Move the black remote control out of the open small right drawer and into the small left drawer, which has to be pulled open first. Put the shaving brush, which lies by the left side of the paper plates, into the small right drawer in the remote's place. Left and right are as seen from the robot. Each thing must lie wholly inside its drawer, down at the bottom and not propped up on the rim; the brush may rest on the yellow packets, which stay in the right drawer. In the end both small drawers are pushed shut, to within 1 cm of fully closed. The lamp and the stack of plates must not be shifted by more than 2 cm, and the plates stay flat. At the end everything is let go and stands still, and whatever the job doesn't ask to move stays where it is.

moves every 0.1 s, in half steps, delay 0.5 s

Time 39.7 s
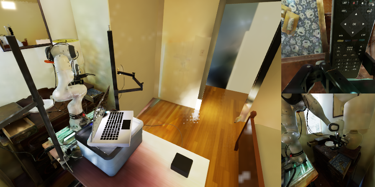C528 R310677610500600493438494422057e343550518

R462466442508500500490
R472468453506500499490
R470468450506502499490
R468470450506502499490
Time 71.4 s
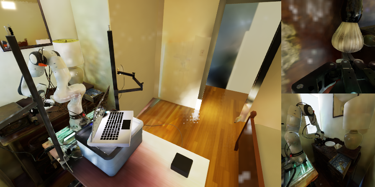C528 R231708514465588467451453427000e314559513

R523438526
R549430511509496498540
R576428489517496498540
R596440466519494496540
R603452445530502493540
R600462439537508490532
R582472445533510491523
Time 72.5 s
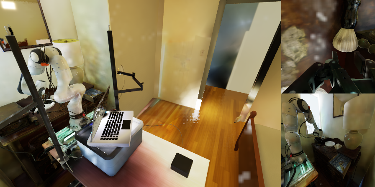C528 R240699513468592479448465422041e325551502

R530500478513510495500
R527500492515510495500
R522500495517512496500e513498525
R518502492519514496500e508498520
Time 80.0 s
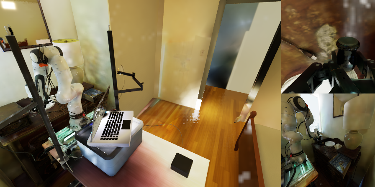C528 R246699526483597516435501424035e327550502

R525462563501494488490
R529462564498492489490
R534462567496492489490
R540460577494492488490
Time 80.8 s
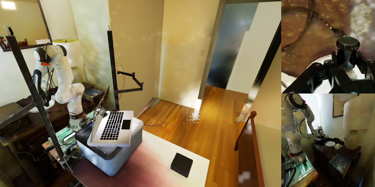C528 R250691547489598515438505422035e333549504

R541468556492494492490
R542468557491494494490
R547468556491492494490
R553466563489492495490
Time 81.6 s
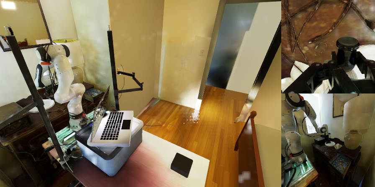C528 R259685569493599509441503419035e336548507

R550472540490494498490
R557470540492494500490
R561472538492494500490
R570470543491494502490
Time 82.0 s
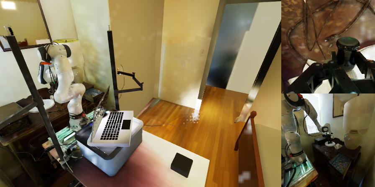C528 R266682579494600507442502418035e338548508

R558472532492496500490
R561472528493496503490
R566472527495496503490
R575472529495496505490
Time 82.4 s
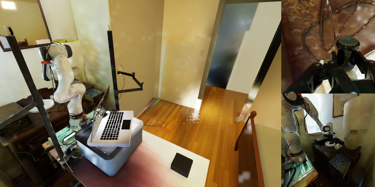C528 R274680588494600504443500418035e340548510

R563474520495496505490
R568474517495496505490
R570474516496496507490
R580476518496498507490
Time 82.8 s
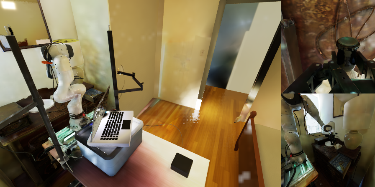C528 R283678595493600504444499417035e342548511

R566478507496498507490
R569480503496498507490
R571482502496496507490
R581482506498496510490
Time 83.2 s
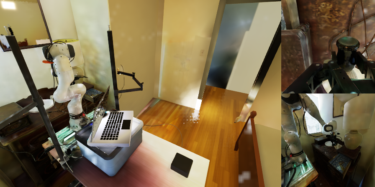C528 R292677601491599504444498417035e345548511

R566482501498496510490
R570486499498496510490
R570488497498496510490
R580490502500496510490
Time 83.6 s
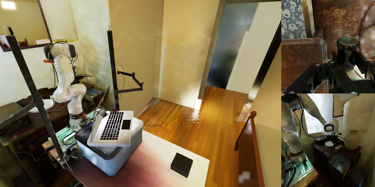C528 R303675607488599505443498418035e348547511

R562490498498496510490
R565494494500494510490
R567500493499492512490
R577506493499490512490
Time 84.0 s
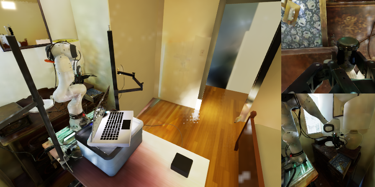C528 R316674612485599506443496418035e351547511

R561504491500492510490
R563514486498490510490
R562526481498488510490
R565536478498486510490
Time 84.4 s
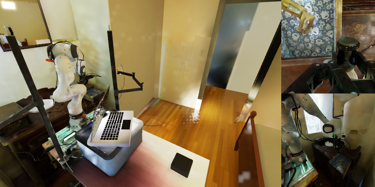C528 R326675614483598507443496418035e353547511

R554532479498488508490
R548530480499488506490
R537528480499488506490
R531526480499488506490
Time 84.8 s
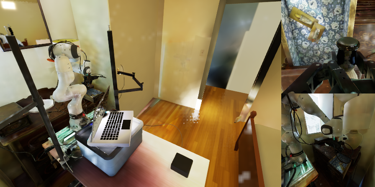C528 R338676615478597508446494416035e354547512

R527522481497490505490
R520518482497490505490
R514514485497492505490
R509512486497492505490
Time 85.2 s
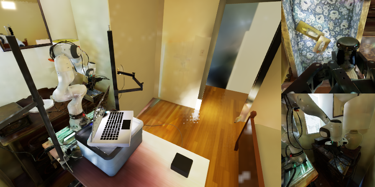C528 R347681613475597508449494414035e354548515

R509510486496492507490
R509508486496494507490
R509508486496494507490
R505504489497494505490
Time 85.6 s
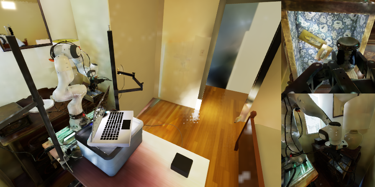C528 R352685612475596507452494413035e353549517

R498502489497494505490
R494498490497494505490
R492498492497496505490
R492496492499496506490
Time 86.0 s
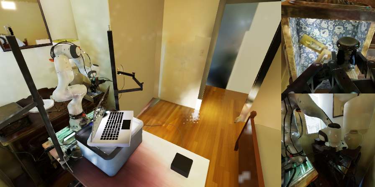C528 R355687612474596507453494412035e353549518

R492496492497496505490
R493496494499496506490
R495496497
R496494501
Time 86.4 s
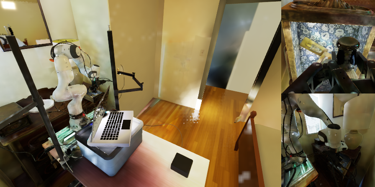C528 R356687611474596507454494412035e353549519

R496496501
R496496501
R496498501
hold
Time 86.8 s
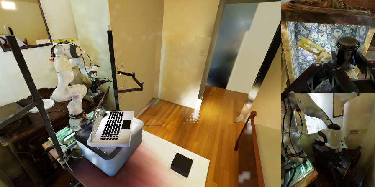C528 R355687610472596505455492411035e353549519

hold
hold
hold
R496524501
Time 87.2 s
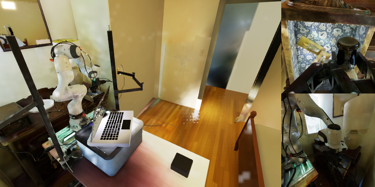C528 R355687610471596505456492411035e353549519

R491550502
R496550501
R502568500497500495490
R507570506498500491490
R508570512500500492490
R511556513500500490490
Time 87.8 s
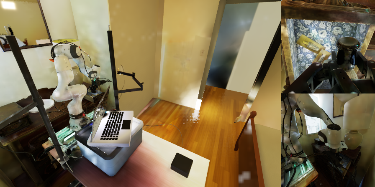C528 R353687611469595506456491411035e352550520

R513552513500500490490
R513544513500502490490
R514542511502502492490
R514538511502502492490
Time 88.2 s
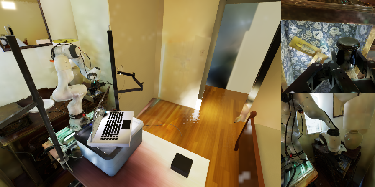C528 R351695610467594505456489411035e349552525

R516538510502500492490
R516536510502500490490
R517536508502500490490
R515534507502500490490
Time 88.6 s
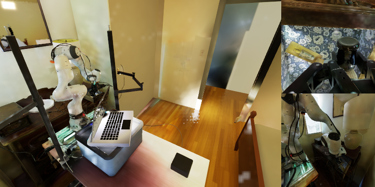C528 R350700610468595504456489411035e346554529

R515528507502502492490
R517522508500502492490
R517518508502502492490
R517516508502500492490
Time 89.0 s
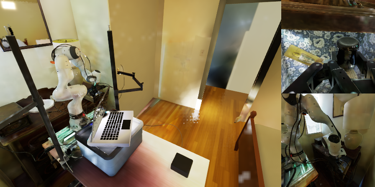C528 R350703610468594504456489411035e345556532

R515514505502500492490
R515514505500500492490
R514514503500500492490
R510512502499500494490
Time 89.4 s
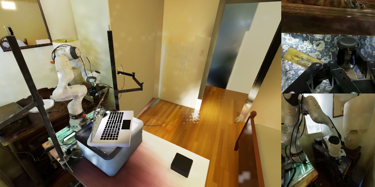C528 R350704610468595504456489411035e344557533

R506508501
hold
hold
hold
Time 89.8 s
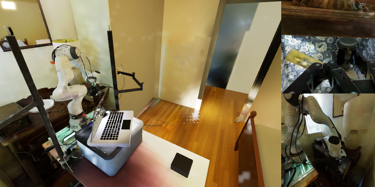C528 R351705611469595505456490411035e344557534

hold
R502502498500500498514
R502502498500500498512
R500502498498500498512
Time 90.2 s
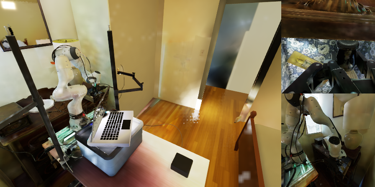C528 R352706612470595505456491411035e343558534

R499502496498500500506
R494496499
R496492501
R496492501
R496492499
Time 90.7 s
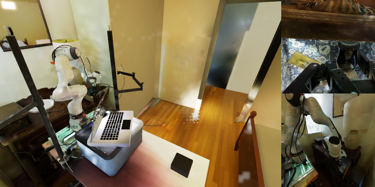C528 R352707612471596505456492411044e343558535

R496492499
R496492499
R497492497
R505466497
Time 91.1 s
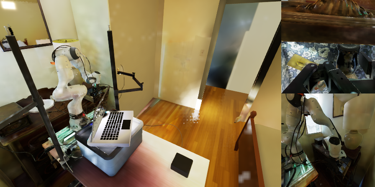C528 R353707611472596505456491411047e342558535

R513438495
R520414492
R519398488501502506500
R524396477503504507460
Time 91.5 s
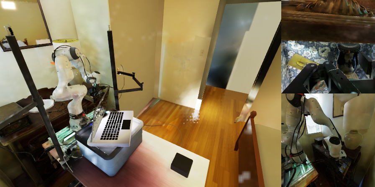C528 R352707612472596505455491411047e342558535

R529398470501504506460
R545430457502510500460
R560460452505514497466
R572488447506518491476
